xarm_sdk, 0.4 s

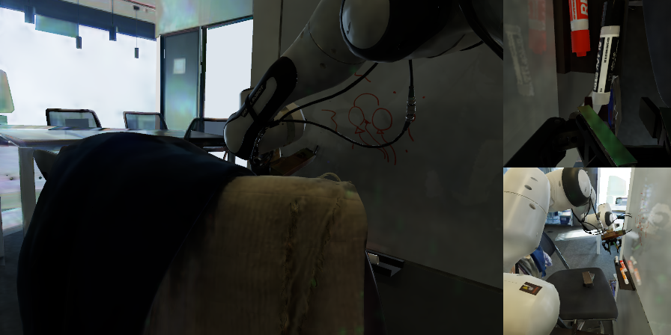R 707 -262 169, 3 -28 -96, -6 96 -28, 51. Camera 103 403 439, 71 -68 -15, -69 -73 5
arm.set_servo_cartesian([707.5, -261.6, 168.8, -163.6, 0.8, -176.0])
arm.set_gripper_position(488)

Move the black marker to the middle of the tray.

arm.set_servo_cartesian([705.3, -271.0, 170.9, -161.7, -0.2, -176.0])
arm.set_gripper_position(483)
